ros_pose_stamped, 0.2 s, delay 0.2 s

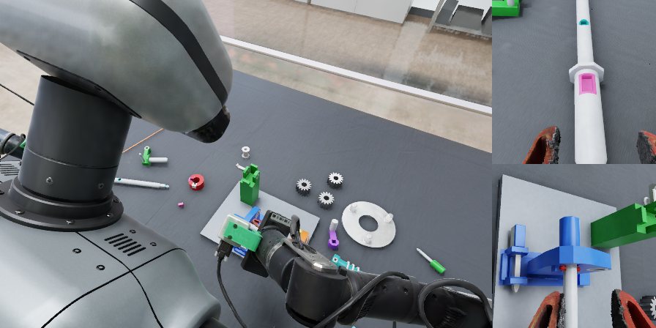R 250 -77 183, 46 61 -64, 83 -3 56, 21. L 216 522 61, 33 -80 -50, -93 -36 -3, 35. Camera 4 -197 696, 57 33 -76, 50 -87 0
right_pose: {position: {x: 0.2499, y: -0.0771, z: 0.1829}, orientation: {x: -0.582, y: -0.695, z: -0.422, w: 0.023}}
right_gripper: {position: 0.0205}
left_pose: {position: {x: 0.2164, y: 0.5224, z: 0.0610}, orientation: {x: 0.708, y: -0.498, z: 0.421, w: 0.272}}
left_gripper: {position: 0.0349}

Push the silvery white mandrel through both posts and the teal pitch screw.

left_pose: {position: {x: 0.2173, y: 0.5223, z: 0.0490}, orientation: {x: 0.722, y: -0.496, z: 0.406, w: 0.260}}
left_gripper: {position: 0.0356}
